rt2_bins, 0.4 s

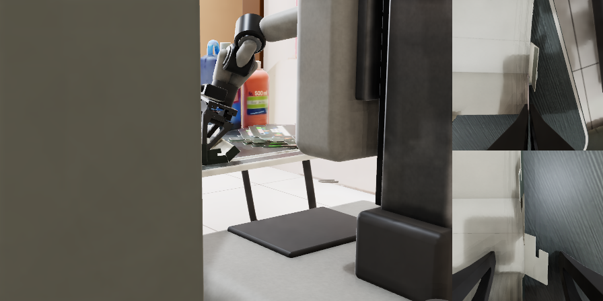R 516 -89 16, 14 33 -93, 93 -37 1, 59. L 397 49 37, -12 -9 -99, -95 31 9, 1. Camera -611 626 247, 81 -56 -18, -57 -82 0

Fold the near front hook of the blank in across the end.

0 128 128 128 128 128 128 84 124 119 132 177 108 126 255
